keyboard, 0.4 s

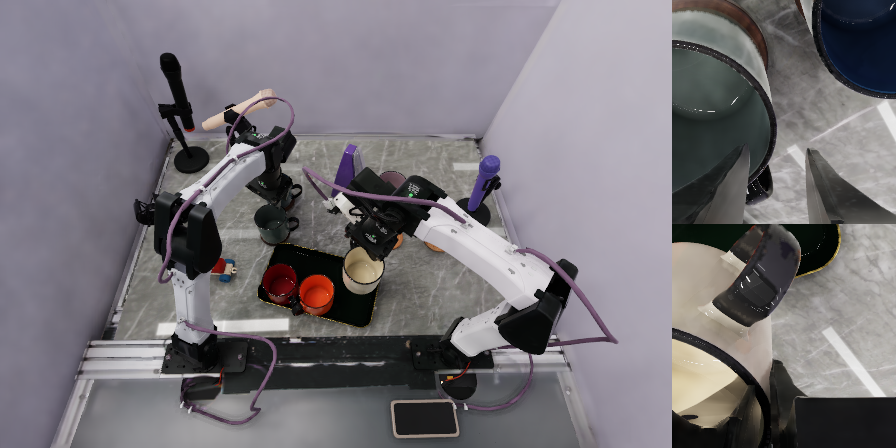R 98 648 312, -22 96 18, 59 -1 81, 7. L -146 737 514, -19 96 21, 51 -8 86, 30. Camera 858, 2 86 51, 100 -2 0

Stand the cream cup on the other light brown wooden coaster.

R> d15 f14 w18 e15 x7
